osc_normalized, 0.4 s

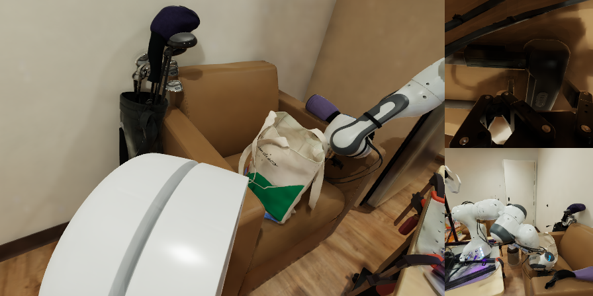R 504 -121 -202, 14 39 -91, -89 45 6, 72. Camera 271 668 486, 54 -60 -59, -69 -71 9

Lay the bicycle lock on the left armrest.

[-0.002, -0.001, 0.001, 0.007, -0.004, 0.000, 0.28]
